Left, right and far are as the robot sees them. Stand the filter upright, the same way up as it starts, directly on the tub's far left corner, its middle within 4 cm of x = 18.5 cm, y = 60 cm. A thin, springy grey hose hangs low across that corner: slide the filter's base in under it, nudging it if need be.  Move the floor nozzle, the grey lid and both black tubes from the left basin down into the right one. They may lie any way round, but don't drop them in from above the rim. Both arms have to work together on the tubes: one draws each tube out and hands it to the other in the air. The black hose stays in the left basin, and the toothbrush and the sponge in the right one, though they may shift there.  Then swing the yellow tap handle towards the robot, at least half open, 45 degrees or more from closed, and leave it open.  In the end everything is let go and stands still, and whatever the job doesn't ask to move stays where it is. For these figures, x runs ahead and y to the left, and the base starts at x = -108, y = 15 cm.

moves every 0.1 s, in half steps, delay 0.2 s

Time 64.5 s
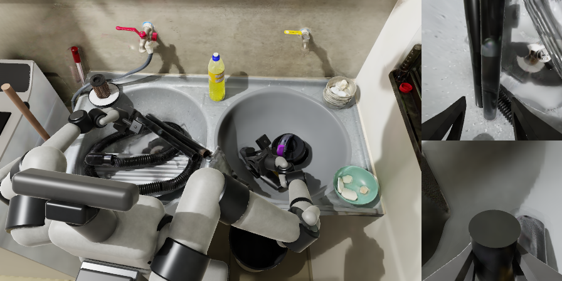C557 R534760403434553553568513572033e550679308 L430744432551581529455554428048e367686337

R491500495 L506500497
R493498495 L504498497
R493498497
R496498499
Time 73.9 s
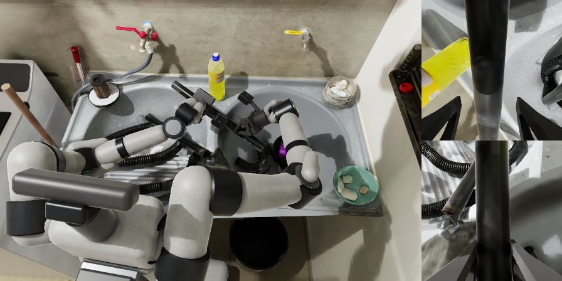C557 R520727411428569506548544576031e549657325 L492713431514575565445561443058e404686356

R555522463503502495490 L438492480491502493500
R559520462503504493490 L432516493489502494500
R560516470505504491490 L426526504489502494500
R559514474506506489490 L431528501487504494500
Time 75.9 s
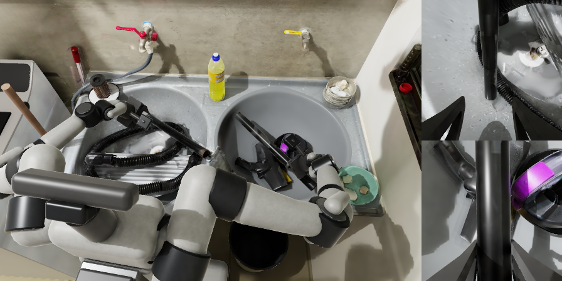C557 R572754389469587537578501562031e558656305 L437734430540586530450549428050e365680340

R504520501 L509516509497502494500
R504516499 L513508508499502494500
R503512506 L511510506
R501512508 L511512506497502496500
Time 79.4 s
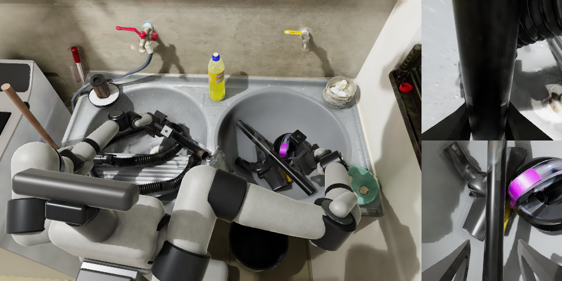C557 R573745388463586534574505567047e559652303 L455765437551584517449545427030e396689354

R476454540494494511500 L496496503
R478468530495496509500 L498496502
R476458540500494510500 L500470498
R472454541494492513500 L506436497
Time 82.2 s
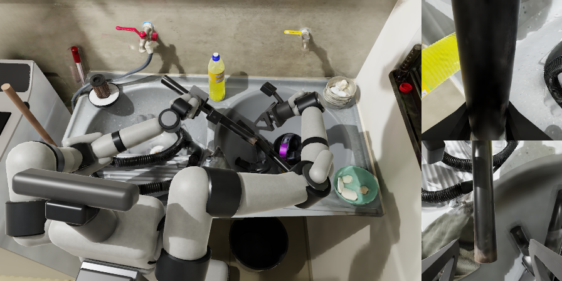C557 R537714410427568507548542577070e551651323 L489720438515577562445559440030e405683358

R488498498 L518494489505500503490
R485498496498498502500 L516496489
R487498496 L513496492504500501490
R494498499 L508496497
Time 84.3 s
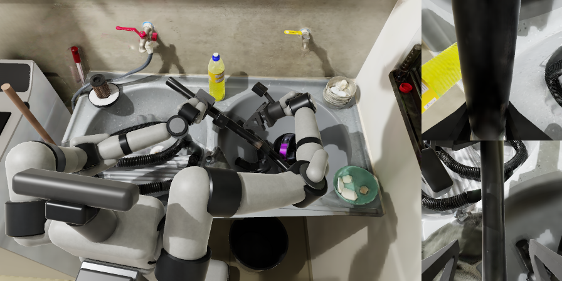C557 R527717412423564505541544580070e549654325 L493719436513575565445560442030e409683359

R454536501
R456532501
R474516500500498502460
R489506498500498502460
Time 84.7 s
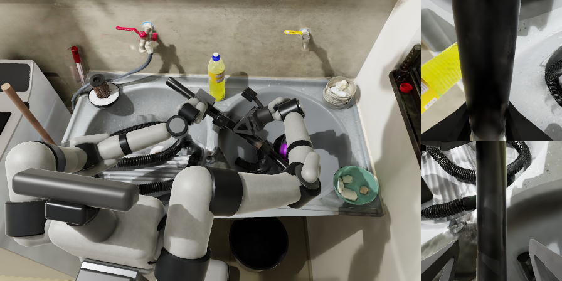C557 R519724413423563505541543581070e548658326 L493719436513575565445560442030e408683359

R498502498500500500461
R498500500500500500481
R496500501500498502486
R498500500500500502486
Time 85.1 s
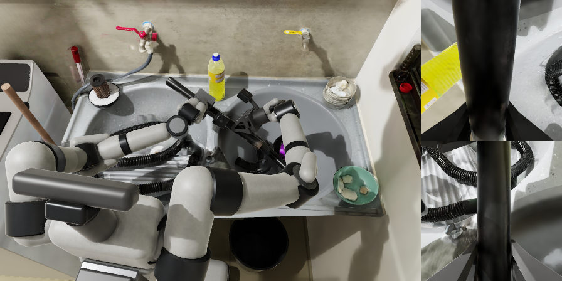C557 R518725413423563505540543581031e547659327 L493719436512575565445560442030e408683359

R500500498500500500486
L500498500500500500529
L500498500500500500529
L500498500500500500522
R502496502
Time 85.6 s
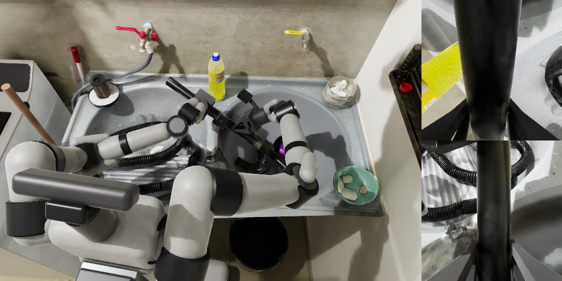C557 R518726412422563505540544580031e547660327 L493719436512575565445560442054e409683359

R502494502
R500496502
hold
L499494494
L498488490
R520506487 L496486487
R539518476 L494484489
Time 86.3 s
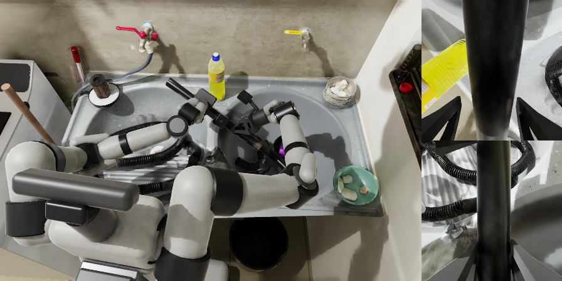C557 R518726412422563504540544580031e548660326 L493719435513575565445560442058e408683359

R553522465501504496490 L492482487
R561522462501506494490 L491480483
R561514464504508489490 L489478483
R555508465506510487490 L487478484
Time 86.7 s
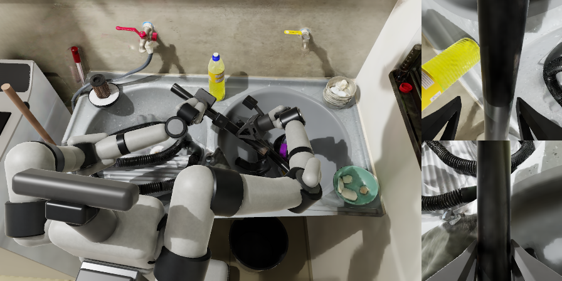C557 R526731406424565505542543580031e550659322 L492715432513575565445560442058e406682359

R555502465508512485490 L483480484
R561504462507514483490 L482480487
R560506458505514481490 L478484491
R558506458505512483490 L477488494
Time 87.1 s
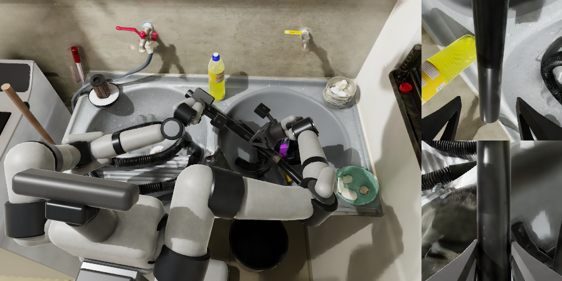C557 R537731401432572516553533578031e555654313 L490711429513575565445560442058e403681359

R557504463507512483490 L477492494
R559506462507514481490 L475494496
R555516463507516481490 L475496498
R555524467509516480490 L474496500e478478503
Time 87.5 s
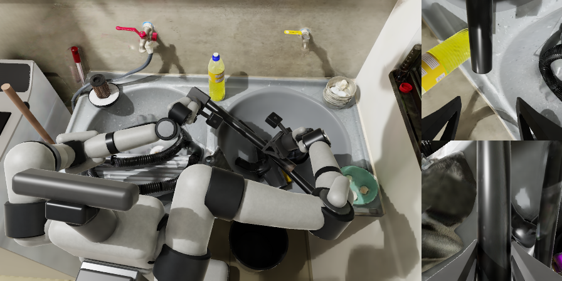C557 R549733393445579525563521574031e558648305 L487708428513574566445561443058e399679359

R550534470507514481490 L474496502e478476503
R545542475505514483490 L476494504
R538546482507512483490 L478494501
R536552482508512485490 L476496502
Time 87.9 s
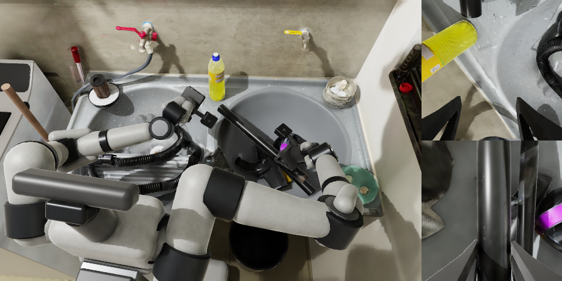C557 R560739388459585535573508567031e559645301 L482707428512574566445560442058e395677359

R522534486503506491490 L484498503
R516534487499504494490 L485498504
R509536494501502494490 L485494504
R506536499503502495490 L483494505
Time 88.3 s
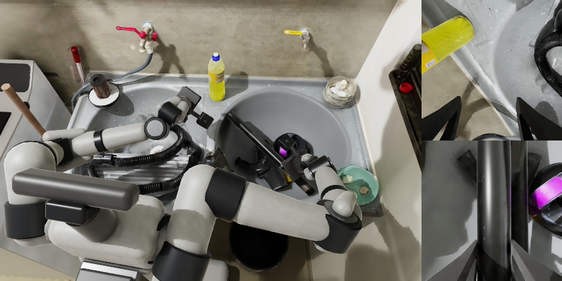C557 R565748384467586538578501563031e559648300 L480707427512574566444560442058e392676359

R502524498 L488496504
R502516502 L492496503
R503514506 L492496503
R504512510 L492496501e492484503
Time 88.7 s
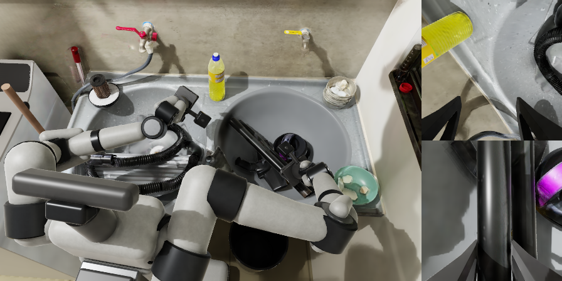C557 R565754383469587538578500562031e559652301 L478707428511574566445560442058e391675358

R503510508 L492496503e492484503
R501512506 L490494504
R503510506 L492498501
R503510504 L492500501
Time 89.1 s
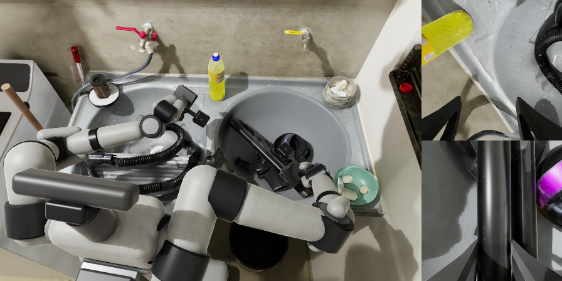C557 R565757384469587539578500562031e558655302 L477706428512574566444560442058e390674359

R500510502 L494498501
R498506500 L496498501
R498504498
hold
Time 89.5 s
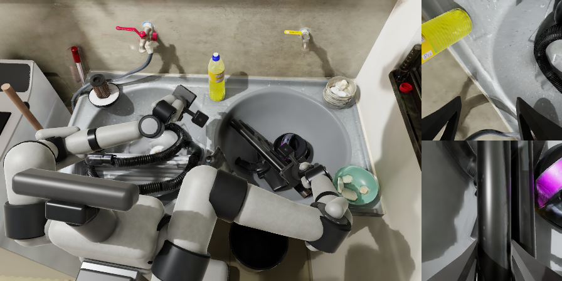C557 R566759385470586540578499562031e558656302 L476706428512574566444560442058e389674358

R498502498
R498502498
R498502498
hold
R498502498
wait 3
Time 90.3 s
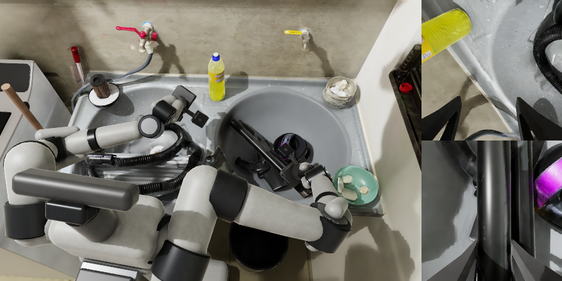C557 R566759385470586540578498562031e558657302 L476707428512574566444560442058e389674358

hold
R498498500500500500521
R498498500500500500521
R500498500500500500516
R506494501
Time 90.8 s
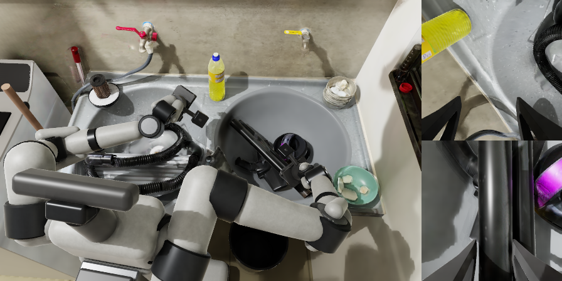C557 R566759385469586540578499562049e558657302 L476707428512574566444560442058e389674358

R504494501
R502494502
R502494502
R511464490
R519434479
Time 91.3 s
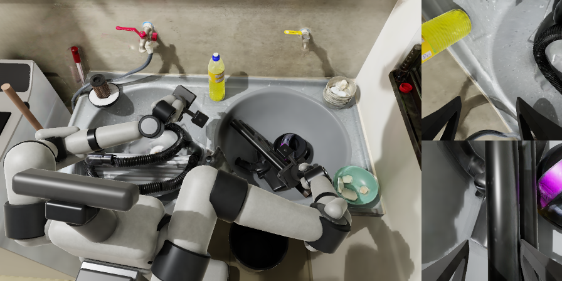C557 R566760385469586540578499562050e558655301 L476707428512574566444560442058e389674358

R529404491506502489500
R532386513511504480500
R519392554518506473500
R514408575521506468500
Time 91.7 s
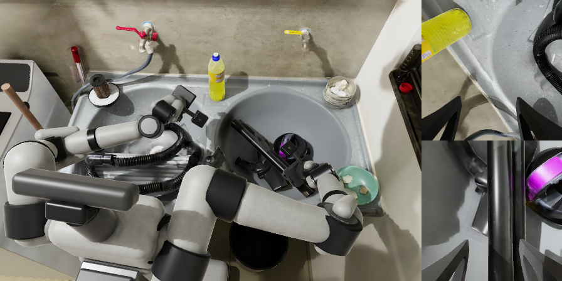C557 R569744383475587543577491563050e559646299 L476707428512574566444560442058e389674358

R501424583521504468500
R498428585521504466500
R498428587521504466500
R497418596523504466500
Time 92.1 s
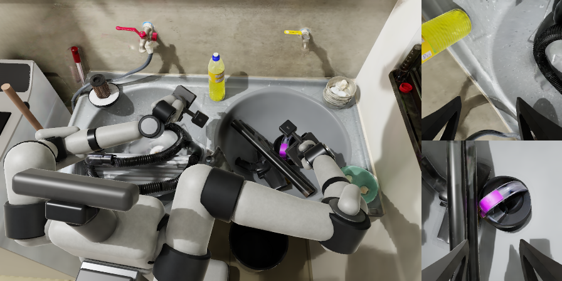C557 R572729398498583555575465556050e559640299 L476707428512574566444560442058e389674358

R499416595525504466500
R497420592523504468500
R494422590523504468500
R495418592523504468500
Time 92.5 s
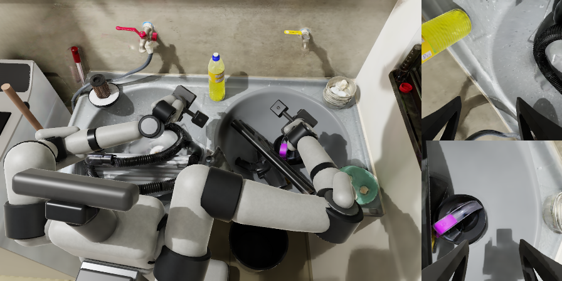C557 R572715416518572567564440547050e558643306 L476707428512574566444560442058e389674358

R493418584523504468500
R489418581523506468500e481532548
R478416576523504468500e478530550
R471418572523504468500
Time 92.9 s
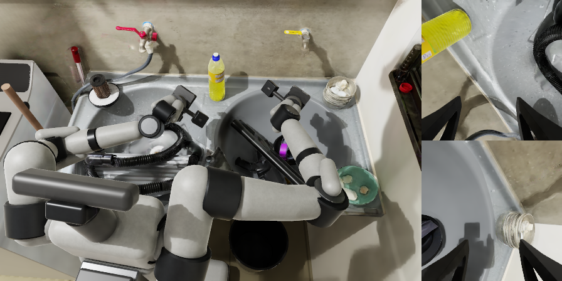C557 R571700433535554577547419535050e555649315 L476707428512574566444560442058e389674358

R467422562521506466500
R459418559521504468500
R448414557521502468500
R447410551523504466500
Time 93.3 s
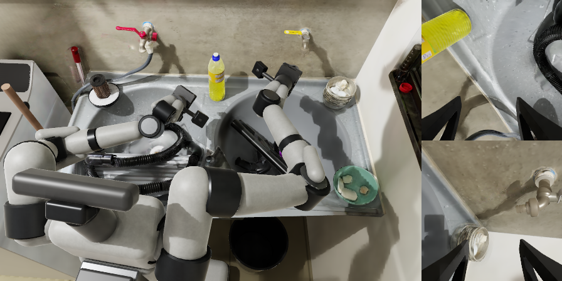C557 R566683447548531582527406520050e549653325 L476707428512574566444560442058e389674358

R446418545522504470500e459512549
R448426541518504475500e459512545
R473460523510504488500
R495488505
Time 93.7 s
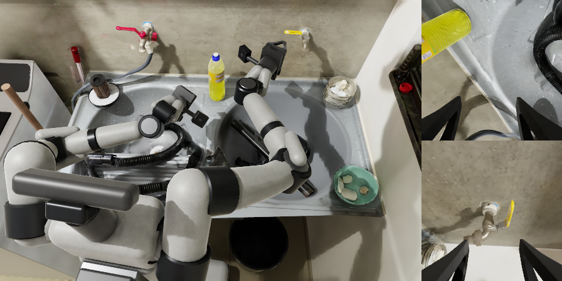C557 R555667456554506584504400505050e542654334 L476707428512574566444560442058e389674358

R506494497
R508494497
R508494497
R508494497
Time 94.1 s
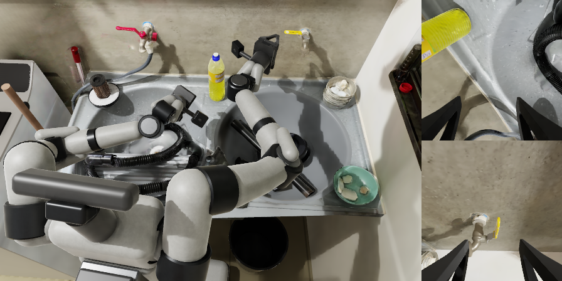C557 R553666458553505584504400504050e539655337 L476707428512574566444560442058e389674358

R506494499
R504494499
R502494500
R502496500
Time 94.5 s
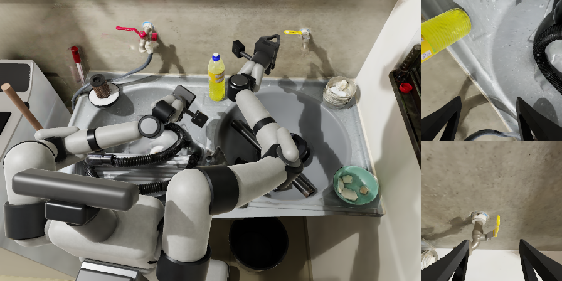C557 R553666458554505584503400504050e539655337 L476707428512574566444560442058e389674358

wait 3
R518494513
R535490529498500498500
R537490543
R528492550
R510498551500494502500
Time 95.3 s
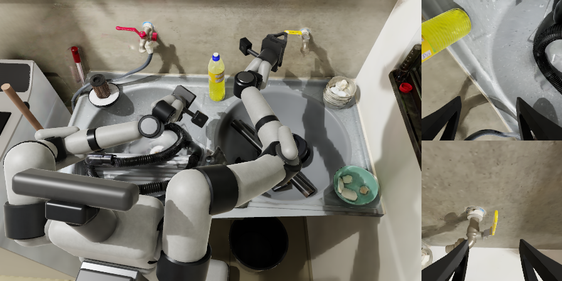C557 R563665461557504582501400504050e537654340 L476707428512574566444560442058e389674358

R507502545e457504535
R499502529500496502495e473506521
R488506512499498504495
R485506506498496502492
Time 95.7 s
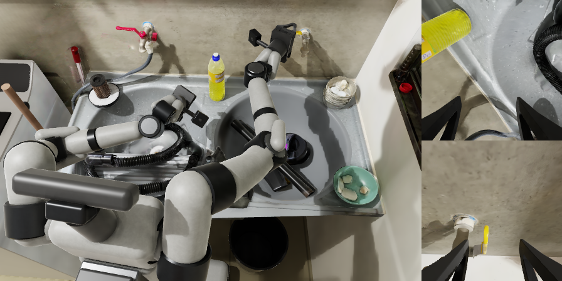C557 R568663469557503582502400503048e531654345 L476707428512574566444560442058e389674358

R488506504498496500492
R490506504498498500492
R488504504498498500492
R492504503498498500492
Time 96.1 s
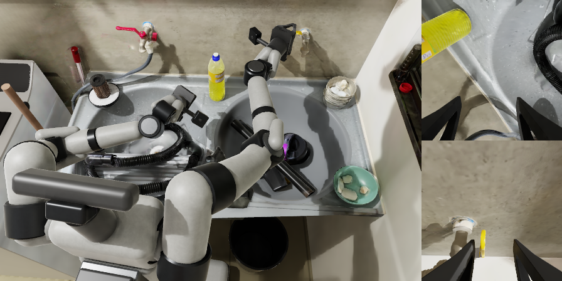C557 R567663469556504583502400503036e530654346 L476707428512574566444560442058e389674358

R496502501498498500492
R496502501500498500492
R496500501500498500492
R500502500500500500492
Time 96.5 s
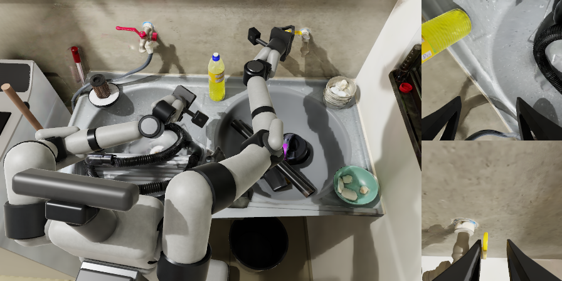C557 R566663470555504583502400504021e530654346 L476707428512574566444560442058e389674358

R500498500500500500493
R500494500500500500494
R502494500500500500495
R502496500500500500495
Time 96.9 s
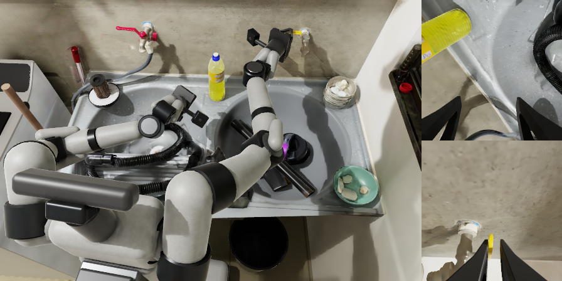C557 R566665470555505583503400504009e530655346 L476707428512574566444560442058e389674358

R500494500
R500494500
R500494500
R501494482503492506506
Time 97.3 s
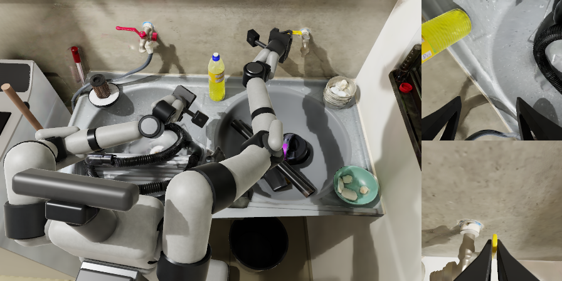C557 R566665470555505583503400505005e531655345 L476707428512574566444560442058e389674358

R502494461505482507500
R513496451507474503500
R522498450506474501500
R535498454508476499500
R540502459506478499500e542512443
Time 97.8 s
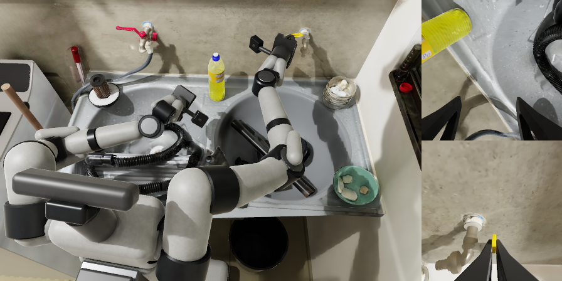C557 R567665463542506590507400503004e542656335 L476707428512574566444560442058e389674358

R547500462506480499500e533514450
R553504463504482499500
R554504469504484499500
R556500473504486499500
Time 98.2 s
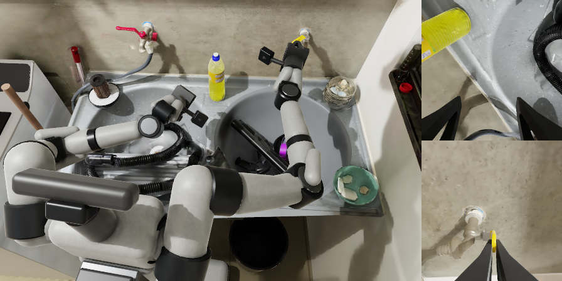C557 R571666456522502598507400500004e550657325 L475707428512574566445560442058e389674358

R546496481504496499523
R535494488504504499523e503508493
R512496496502502500513e500510498
R502506498
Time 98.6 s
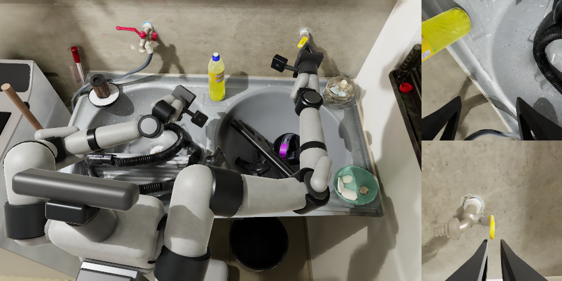C557 R580665452516499599507400498025e552657322 L476707428512574566445560442058e389674358

R496508501
R500508500
R501494482
R498484464
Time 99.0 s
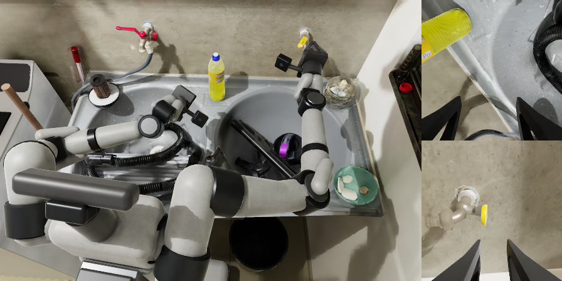C557 R580665452517499599507400497025e552657320 L476707428512574566444560442058e389674358

R505476457
R512478460
R507488467e516494463
R505496479e508508476
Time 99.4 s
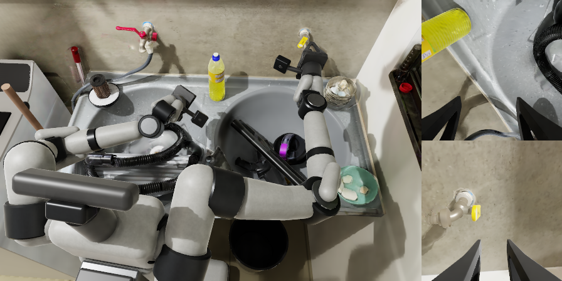C557 R578661446515499599506400498025e556655314 L476707428512574566445560442058e389674358

R509492470
R506484459
R509476470
R512482488
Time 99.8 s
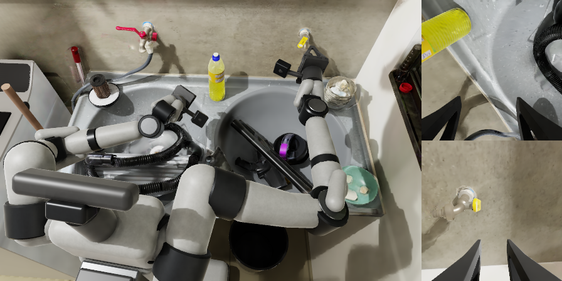C557 R576661440514501599507400500025e558653309 L476707428512574566445560442058e389674358

R508490499
R506494499
R504494499
R506494499
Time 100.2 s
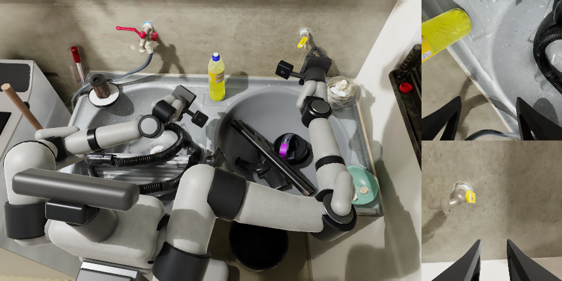C557 R578659438515500599506400499025e559650306 L476707428512574566444560442058e389674358

R504494499
R502494500
R502496500
R502496500
hold
